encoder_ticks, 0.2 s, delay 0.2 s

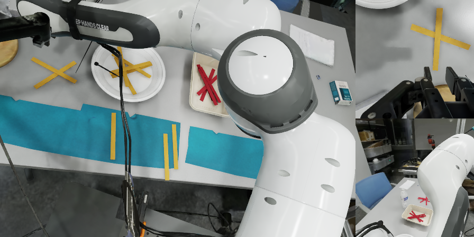R joints 1 70 59 -84 -64 117 -10, 508 487 126, 0 0 -100, -99 12 0, 27. Camera 53 246 865, 45 -17 -88, 27 -91 31
2060,2842,2722,1090,1320,3377,1939,27

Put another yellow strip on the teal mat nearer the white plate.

2063,2854,2708,1083,1308,3397,1948,26
